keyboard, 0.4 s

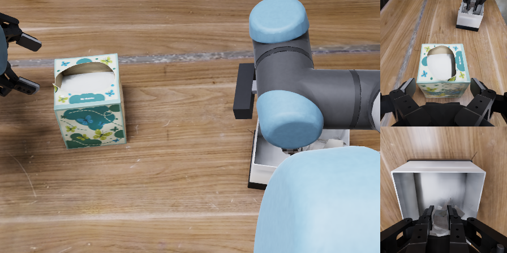R 181 800 509, 23 97 -4, 16 0 99, 21. L -255 704 595, 72 69 9, 12 0 -99, 85. Camera 879, 0 83 56, 100 0 0

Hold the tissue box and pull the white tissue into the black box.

R> r2 s1 x20
